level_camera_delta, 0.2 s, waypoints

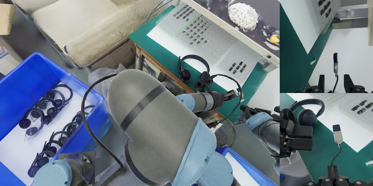R 508 673 184, -30 69 66, 95 18 24, 3. L 452 652 232, 90 34 26, 33 -94 9, 34. Camera 762, 4 94 35, 100 -4 0

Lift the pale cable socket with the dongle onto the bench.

R497501501500501501497 L503502501500500500499
